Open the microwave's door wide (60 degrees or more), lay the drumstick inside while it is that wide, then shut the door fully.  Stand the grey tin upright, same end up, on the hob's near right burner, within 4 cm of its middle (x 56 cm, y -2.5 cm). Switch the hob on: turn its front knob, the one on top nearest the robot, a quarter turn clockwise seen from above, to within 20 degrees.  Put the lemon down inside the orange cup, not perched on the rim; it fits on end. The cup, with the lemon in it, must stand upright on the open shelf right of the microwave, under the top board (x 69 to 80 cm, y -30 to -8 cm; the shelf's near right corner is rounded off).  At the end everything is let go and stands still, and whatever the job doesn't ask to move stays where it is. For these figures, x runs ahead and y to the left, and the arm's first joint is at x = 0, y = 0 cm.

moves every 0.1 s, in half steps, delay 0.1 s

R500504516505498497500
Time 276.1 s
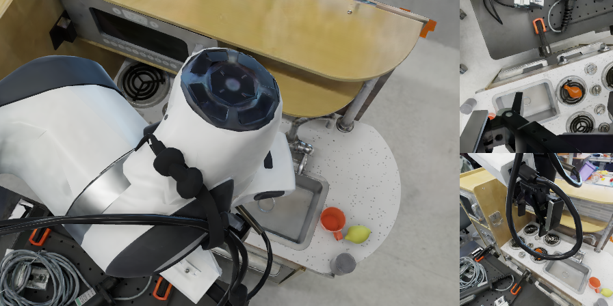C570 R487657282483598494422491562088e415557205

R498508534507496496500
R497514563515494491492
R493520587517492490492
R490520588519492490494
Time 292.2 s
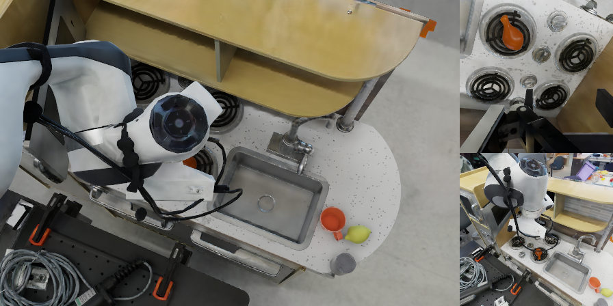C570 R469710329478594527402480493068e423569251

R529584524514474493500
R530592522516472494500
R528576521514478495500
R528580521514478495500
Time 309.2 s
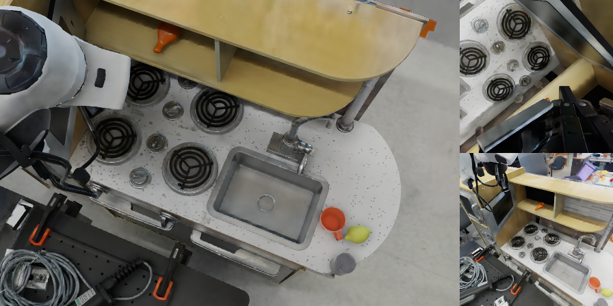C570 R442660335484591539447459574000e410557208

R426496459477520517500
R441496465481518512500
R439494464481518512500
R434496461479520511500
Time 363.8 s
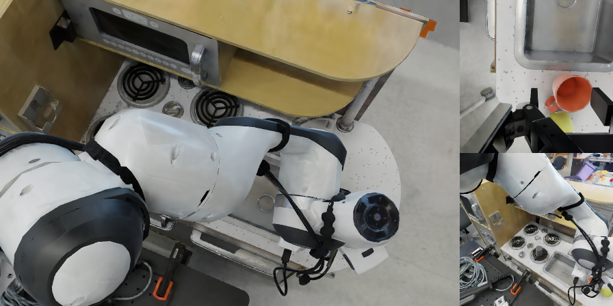C570 R553747296497599516523485596059e458615274

R573512496501456488500e521568505
R562512501500460490500e517562504
R550512506500464490500e514554503
R539510510502470492500e509548504
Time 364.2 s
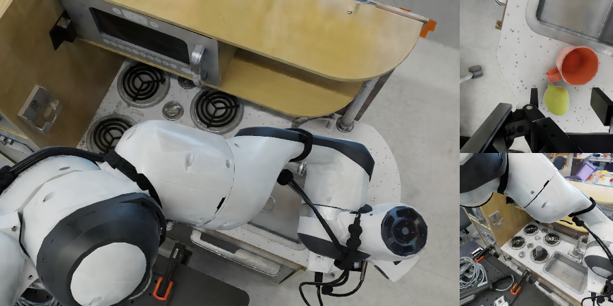C570 R563747293499599516504484599059e461621274

R528510513501478494500e505538505
R519510515501486496500e503532505
R512508517500490498500
R508508518500492498500
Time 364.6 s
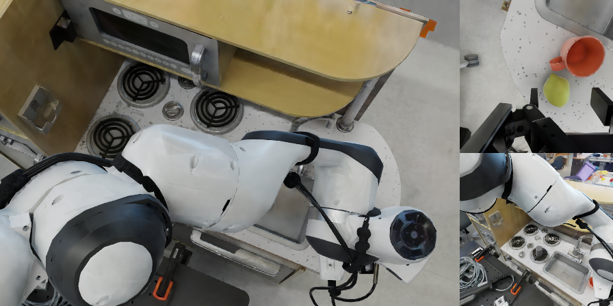C570 R565748292500599516497484599059e462624273

R506506516500494498500
R507506514
R505506512
R502504509
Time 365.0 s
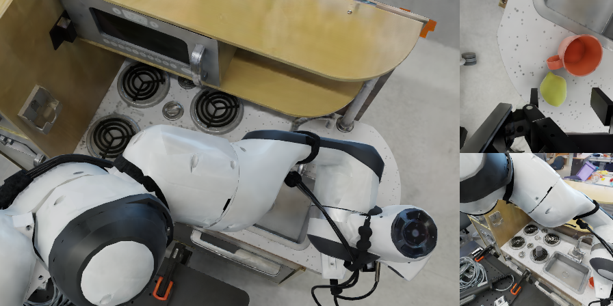C570 R566748294500598517495483598059e462625274

R500504506
hold
hold
hold
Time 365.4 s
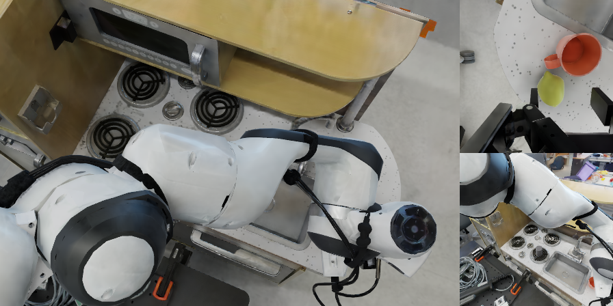C570 R566749295500599517494483598059e462627274

R499496498
R499496496
R499498498
hold
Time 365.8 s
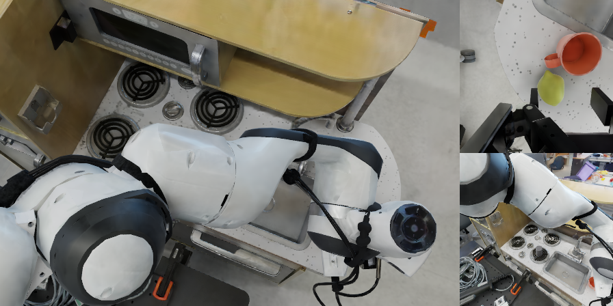C570 R567749295500599516494484598059e462627274

R496498499
R496498499
R496498499
R496498499
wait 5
R498498501
R498498501
R506502501501496502500
R512508501501492502500
R527520501502482500500
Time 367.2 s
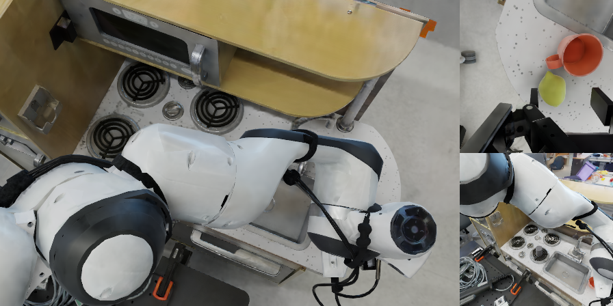C570 R566749294499599516494484598059e463627274

R543532501500472500500
R547554501500470500500
R543572501498474500500
R533572498496478499500
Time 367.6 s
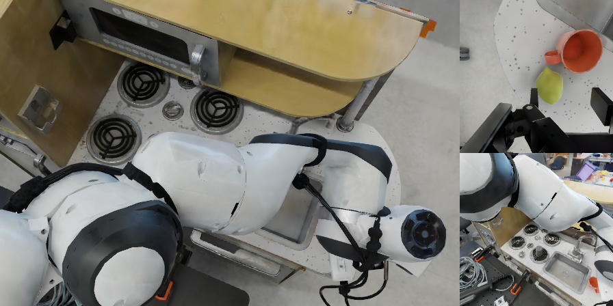C570 R569751295497598519487480597059e466630272

R525572500494484499500
R517564504494486499500
R516558508495488497500
R515552506495490497500
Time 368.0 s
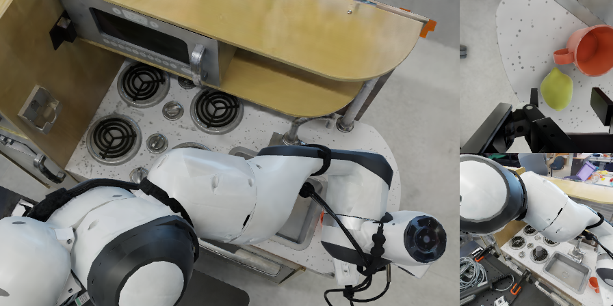C570 R570758295496598519483481597059e469636270

R517544504495492497500
R518542500497494497500
R518540500497494497500
R518542500497496497500
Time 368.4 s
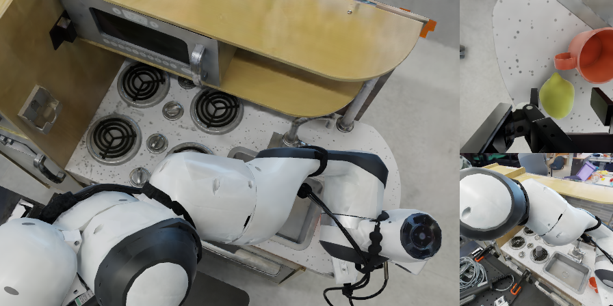C570 R570762296495598518482481596059e469639269

R518542500497496495500
R516538500497496495500
R516532500497496495500
R518526500497496495500e515526483
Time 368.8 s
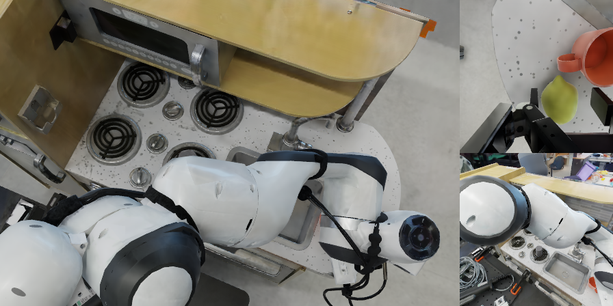C570 R570764296495598518481481596059e470641268

R518524500497496495500
R519522499495496495500
R517520496495496497500
R515518498
